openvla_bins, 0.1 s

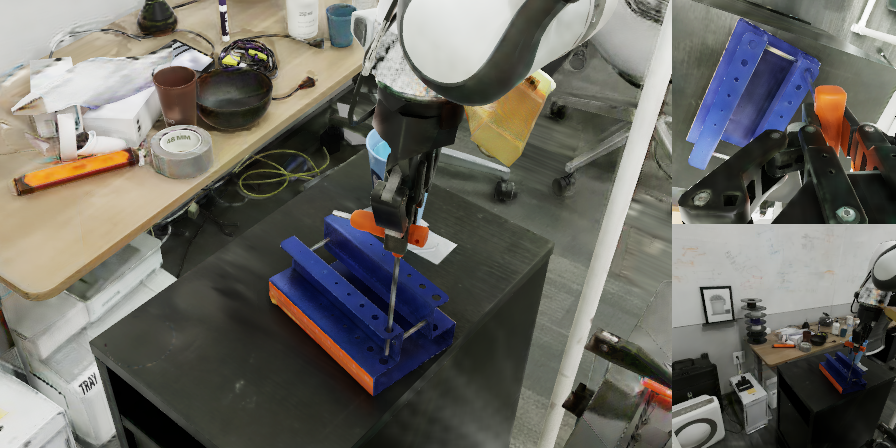R 61 10 804, -6 80 60, -39 53 -75, 19. Camera 735, 0 -76 -65

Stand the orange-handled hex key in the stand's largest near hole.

128 128 128 128 128 128 1
